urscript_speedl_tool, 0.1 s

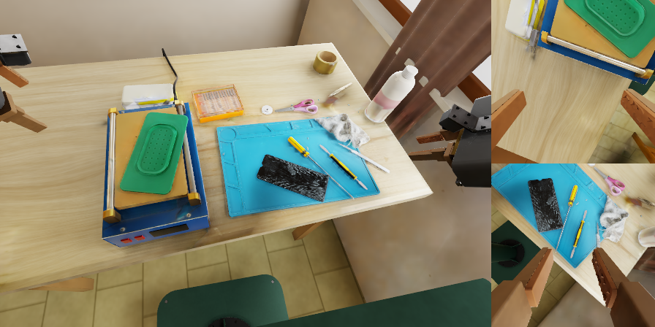R 310 291 211, -36 86 37, 57 -12 81, 30. L -264 239 218, 11 97 21, 55 12 -83, 72. Base. Head -11 60. Camera 489, 7 86 50, 100 -8 0

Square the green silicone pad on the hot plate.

speedl(in_tool([0.025, -0.042, 0.126, 0.40, -0.22, -0.60]), a=5) # right
rq_move(189) # right
speedl(in_tool([0.223, 0.076, 0.114, -0.45, -0.49, 0.87]), a=5) # left
rq_move(0) # left
set_base([0.000, 0.000, 0.00])
set_head([0.00, 0.00])
